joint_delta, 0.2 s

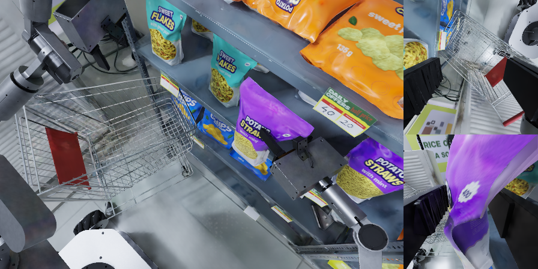R joints 20 15 29 -84 150 42 -63, 565 -192 229, 31 93 -19, 94 -33 -9, 49. L joints -70 84 -54 -43 -64 147 13, 428 225 311, 0 0 -100, -97 -25 0, 72. Camera 242 -239 809, 30 27 -91, 67 -75 0

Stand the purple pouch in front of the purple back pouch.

R453576607627440563489458
